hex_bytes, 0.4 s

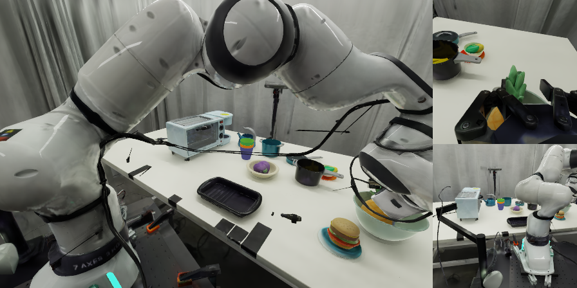R 552 339 472, 48 49 73, 86 -10 -50, 64. Camera 468, 0 37 93, 100 0 0

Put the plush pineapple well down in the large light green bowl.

9F383651F80180C7FD435
